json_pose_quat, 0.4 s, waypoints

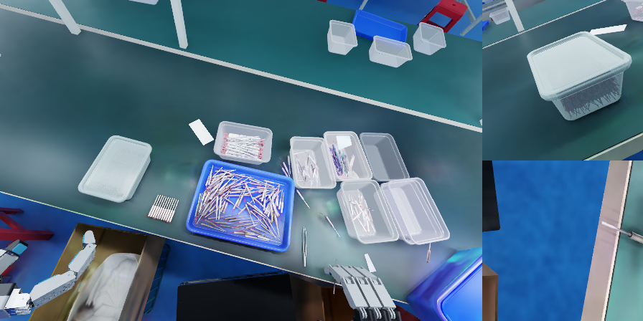R 180 -220 35, 13 3 -99, -76 64 -8, 102, tips -101 -45 146, -138 -167 143, -110 -183 140, -81 -200 138. L 391 472 107, 94 -1 -35, -1 -100 1, 106, tips -104 46 145, -136 172 142, -106 187 141, -75 199 139. Camera 348 62 631, 41 -12 -90, -9 -99 10
{"right": {"position": [0.180, -0.220, 0.035], "rotation": [0.067, -0.422, 0.904, -0.016], "gripper": 0.102, "thumb": [-0.101, -0.045, 0.146], "index": [-0.138, -0.167, 0.143], "middle": [-0.110, -0.183, 0.140], "ring": [-0.081, -0.200, 0.138]}, "left": {"position": [0.391, 0.472, 0.107], "rotation": [0.007, 0.822, -0.002, 0.569], "gripper": 0.106, "thumb": [-0.104, 0.046, 0.145], "index": [-0.136, 0.172, 0.142], "middle": [-0.106, 0.187, 0.141], "ring": [-0.075, 0.199, 0.139]}}

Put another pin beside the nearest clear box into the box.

{"right": {"position": [0.222, -0.274, 0.033], "rotation": [0.079, -0.417, 0.905, -0.021], "gripper": 0.079, "thumb": [-0.100, -0.053, 0.143], "index": [-0.122, -0.144, 0.145], "middle": [-0.094, -0.160, 0.142], "ring": [-0.067, -0.177, 0.139]}, "left": {"position": [0.391, 0.472, 0.106], "gripper": 0.109, "thumb": [-0.103, 0.046, 0.145], "index": [-0.135, 0.172, 0.142], "middle": [-0.105, 0.186, 0.141]}}
